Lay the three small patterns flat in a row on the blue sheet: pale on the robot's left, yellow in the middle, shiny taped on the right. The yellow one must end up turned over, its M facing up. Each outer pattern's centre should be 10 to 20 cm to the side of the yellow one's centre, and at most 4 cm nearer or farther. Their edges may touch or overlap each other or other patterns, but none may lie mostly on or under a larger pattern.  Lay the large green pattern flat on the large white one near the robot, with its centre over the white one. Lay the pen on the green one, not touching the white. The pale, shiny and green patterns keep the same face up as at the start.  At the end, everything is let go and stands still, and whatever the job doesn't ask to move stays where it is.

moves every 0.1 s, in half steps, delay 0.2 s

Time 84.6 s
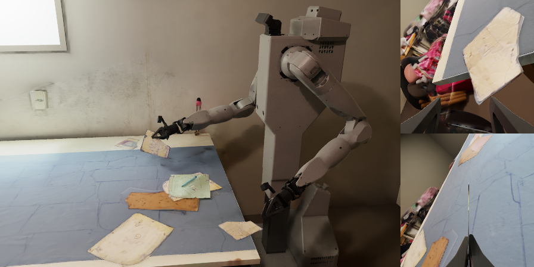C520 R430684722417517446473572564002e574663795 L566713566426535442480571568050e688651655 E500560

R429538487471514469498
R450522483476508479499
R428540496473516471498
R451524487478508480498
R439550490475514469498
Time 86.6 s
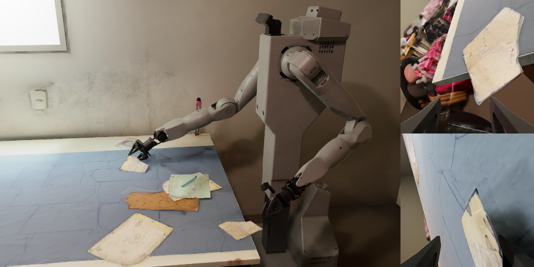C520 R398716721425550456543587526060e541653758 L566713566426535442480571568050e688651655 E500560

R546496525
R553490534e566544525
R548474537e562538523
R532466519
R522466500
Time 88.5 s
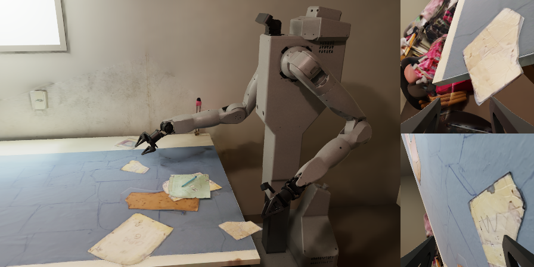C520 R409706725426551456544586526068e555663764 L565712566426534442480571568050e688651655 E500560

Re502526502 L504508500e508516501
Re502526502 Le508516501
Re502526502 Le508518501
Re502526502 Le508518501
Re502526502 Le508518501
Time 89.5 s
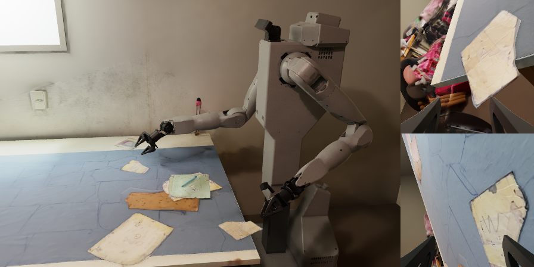C520 R408705725426551456544586526068e556670764 L565713567426534443480571568050e690656655 E500560

Re500524502 Le508518501
Re500524502 Le508518501
Re500524502 Le508518501
Re500524502 Le508518501
Re500524502 Le508518501
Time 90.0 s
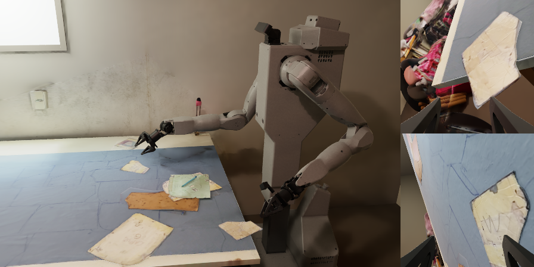C520 R408705725426550456543586526068e556674764 L565713567425534443480571568050e691659655 E500560

Re500524502 Le508518501
Re500524500 Le508518501
Re500524500 Le508518501
Re498524500 Le508518501
Re498524500 Le506518501
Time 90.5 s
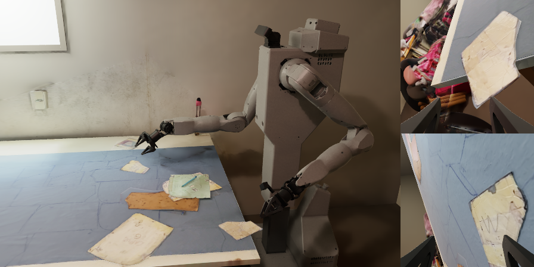C520 R408705725426551456544586526068e556677765 L565713567426534443480571568050e692661655 E500560

Re498524500 Le506518501
Re498524500 Le506518499
Re498524500 Le508518499
Re498524502 Le506518499
Re498524502 Le506520499
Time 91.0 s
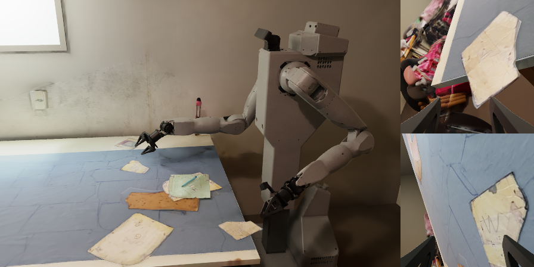C520 R408705725426551456543586526068e556681765 L565713567426534443480571568050e694664655 E500560

Re498524502 Le506518499
Re498524500 Le506518499
Re498522502 Le506518499
Re498524502 Le506518499
Re496522500 Le506518499
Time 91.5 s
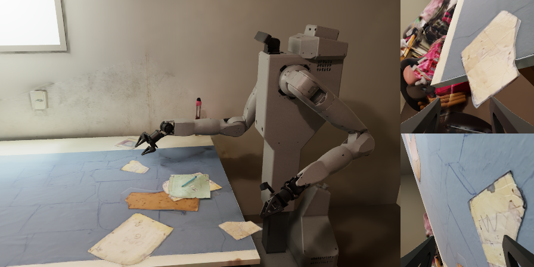C520 R409706725426551456544586526068e556685765 L565713567426534443480571568050e694667655 E500560

Re498524500 Le506520501
Re496522502 Le506518501
Re496522500 Le506518499
Re496522500 Le506518499
Re496522502 Le506518499
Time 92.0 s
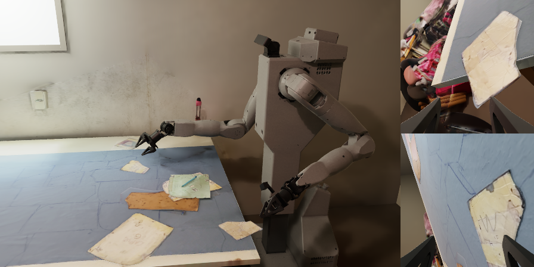C520 R409706725426551455544586526068e556689765 L565713567426534443480571568050e695670655 E500560

Re496522500 Le506518499
Re496524500 Le506520499
Re496518500 Le504516498
Re498516500 Le504514500
Re498510500 Le502510500
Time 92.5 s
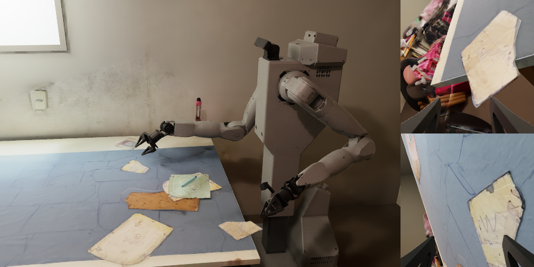C520 R409706725426551456544586526068e555692765 L565713567426534443480571568050e696673655 E500560

Re498510500 Le502508498
Re498512500 Le504510498
Re496512502 Le504510498
Re496512502 Le502512500
R500506502e498510500 Le502510500
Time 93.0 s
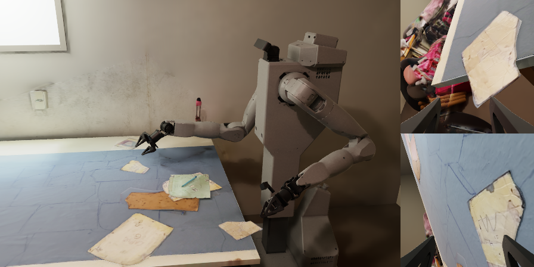C520 R409706725426551456544586526068e555694765 L565712567426534443480571568050e697674655 E500560

R500502502e498510500 Le502508498
Re498512500 Le502510498
Re498514502 Le502512498
Re498514500 Le502512500
Re498510500 Le502508500
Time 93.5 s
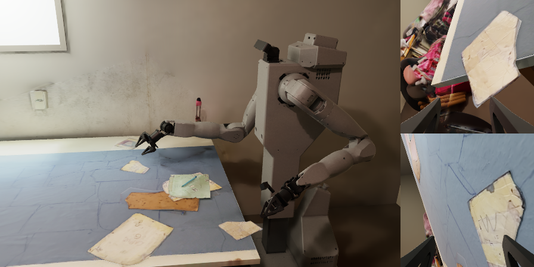C520 R409706725426551456544586526068e555695765 L565713567426534443480571568050e697675655 E500560

Re498510500 Le502508498
Re498512500 Le502510498
Re498514500 Le504512498
Re498514502 Le502512498
R502506500e498510502 Le502510498
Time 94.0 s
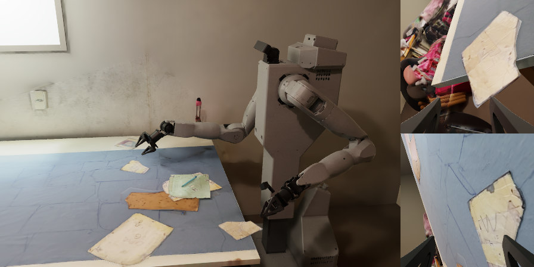C520 R409705725426551456544586526068e555696765 L565712567426534443480571568050e697676655 E500560

Re498512500 Le502510498
Re498510500 Le502508498
Re498510500 Le502508498
Re498510502 Le502508498
Re498510502 Le502508498
Re498510500 Le502510498
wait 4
R492498517510498501500 L500506500490502497500
R485494533518494502500 L500512500480502496500
R464484573537490508483 L500520498461506492500e490512517
R449470605551488511483 L498534504451510487500e486516519
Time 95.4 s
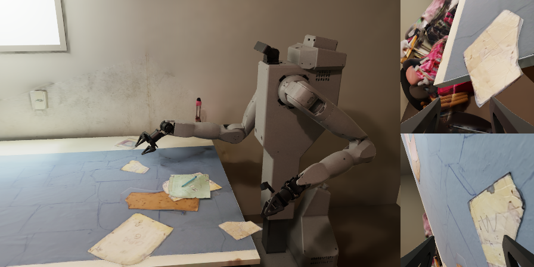C520 R409705726427552456543585529068e553695767 L566712566426532441481574564050e697677655 E500560

R438470634559488512476 L500540502443508486500
R435470640561488514486 L495540506441510488500
R435482638565486515478 L490538499443510488500
R440492634565484513486 L485534492447510488500e474530483
R442504633561486510480 L468526481465506492492e461542484
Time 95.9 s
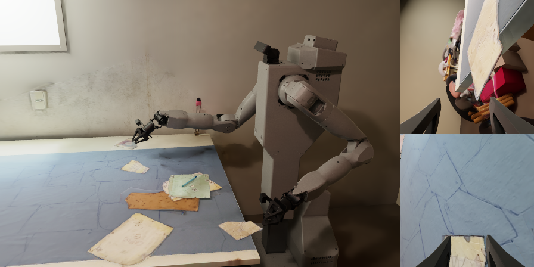C520 R396700750425561474529566569032e543684783 L566720567424511436494597524050e695679655 E500560

R444506633559488510488e463444546 L455520469480502496492
R449528619551490509494e469456529 L451510467492502499490
R458546598545492509500 L451500467496502502495
R463560583540492506500 L466498476e466530494
R468568573536492504500 L477500486e473524507
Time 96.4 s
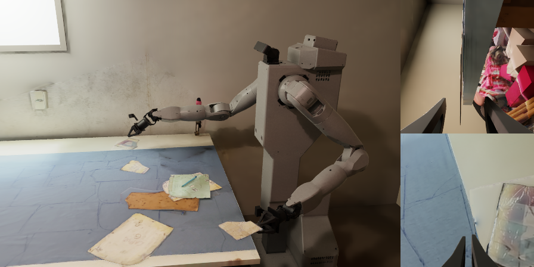C520 R383704780421561496514524596006e534671796 L559725562422501438501600501038e688686650 E500560

R476548558526496505500 L488502497500500502464
R480528536516498504500 L494504501500502500464
R487508509506496503500 L498506502500502500479
R492498497 L500504502e495506508
R497498494 L500492502
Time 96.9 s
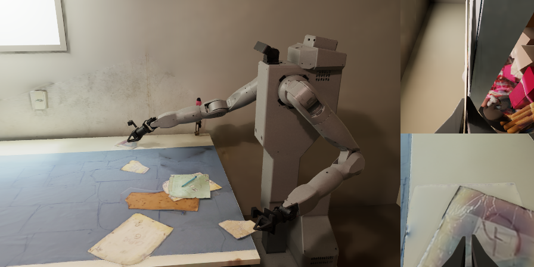C520 R378718796419559507509501600006e529666795 L555724558422500437499600500002e683689649 E500560

R498504496 L498480504
R498504498 L498460502
R500502496 L500446498
R498502496 L502454498
R500504500 L502468500e503502514
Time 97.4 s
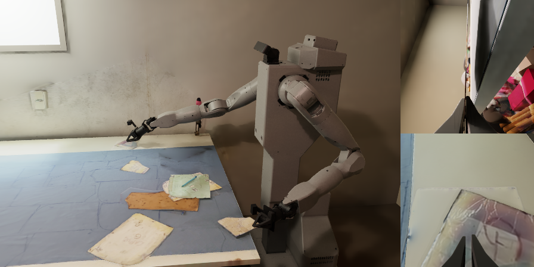C520 R377717795419558506508501600006e528665794 L554719560421501438500600501002e684689650 E500560

L500486500e496506516
hold
hold
R500504500
hold
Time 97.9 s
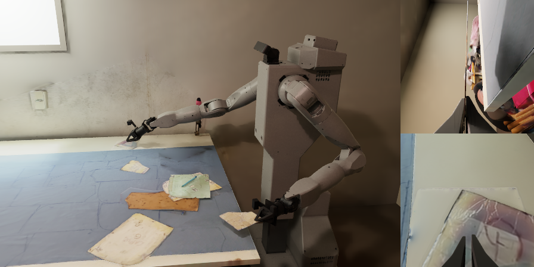C520 R377717795419558506508501600006e528665794 L555713558422500437500600501002e686687652 E500560

hold
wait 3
L485496510500504498499
L470490521500506498499
L437476544500512498499
L411462559500518500499
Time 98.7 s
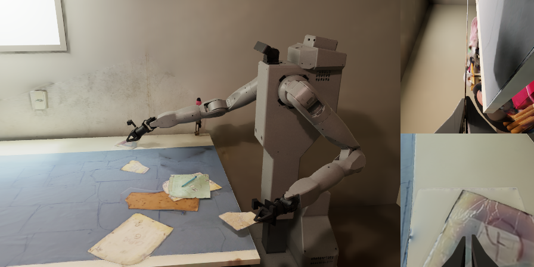C520 R377717795419558506508501600006e528665794 L554713560421502438501600501002e685688651 E500560

L394452569500522500499
L390448569500522500499e455534471
L390448571500522500499e447538468
L388448571502520500499
L388458575502522498499
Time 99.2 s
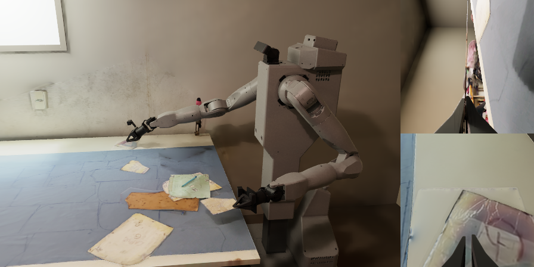C520 R377717795419558506508501600006e528665794 L534706574413505451504600502002e680692646 E500560

L388460571498522498499
L386478571498524496499
L384492574499524494499
L384504572499524490499e406530442
L384504572499524490499e401526443
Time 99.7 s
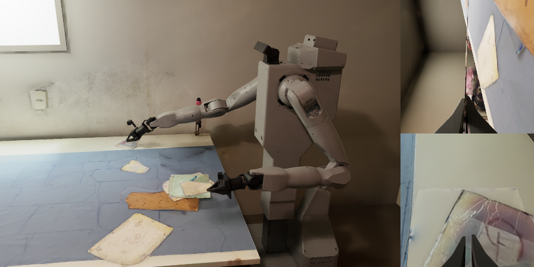C520 R377717795419558506508501600006e528665794 L506697593405509469508600502002e663700636 E500560

L386502567499524492499
L426498539498514496499
L430500539500514496499
L454508533501510494499
L435512544501514492499
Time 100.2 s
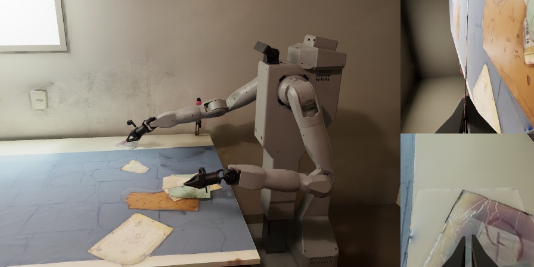C520 R377717795419558506508501600006e528665794 L479699612402517489518598499002e639706625 E500560

L449498531500510498499
L432502535500514496499
L448500533500512496499
L433510541499514492499
L448500533500510496499
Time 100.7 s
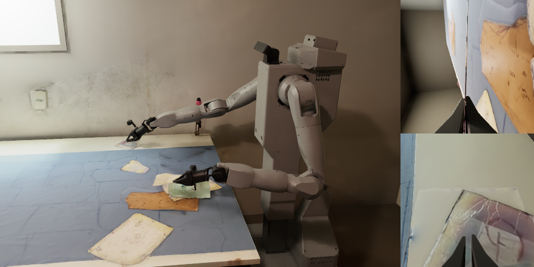C520 R377717795419558506508501600006e528665794 L465702621403523500523597497002e626707624 E500560

L431504541501514494499
L448500533500510496499e443498490
L434506537501512494499
L448500533500510496499
L433506541501514494499
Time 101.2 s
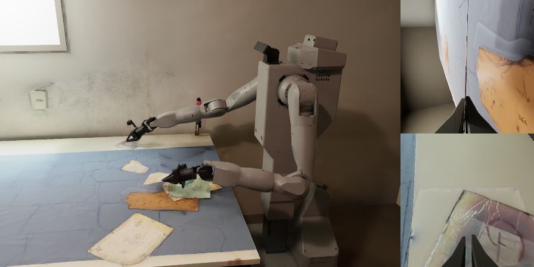C520 R377717795419558506508501600006e528665794 L451704631405529510528596494002e610707623 E500560

L446500535502510496499
L432504539503512494499
L446498537502512496499
L435506547501514494499
L446498537500510496499
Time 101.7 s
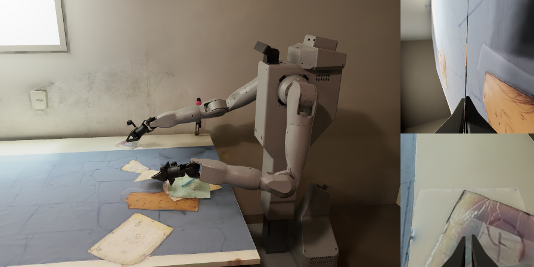C520 R377717794419558506508501600006e528665794 L439705639407533518532594491002e596705623 E500560

L434506539501512494499
L422506554503516494499
L428514551501512494499
L444510538502506496499
L461512526
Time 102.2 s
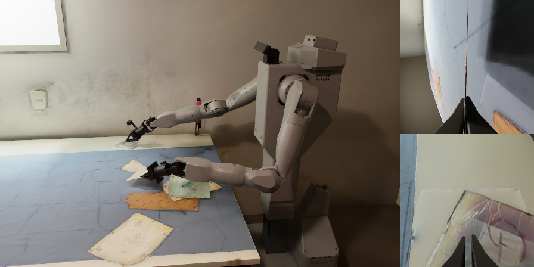C520 R377717794419558506508501600006e528665794 L424709649413540529537592486002e579700626 E500560

L472528519500500496499
L478532520
L478526520498500496499
L482516516500500498514
L485508508500500500507
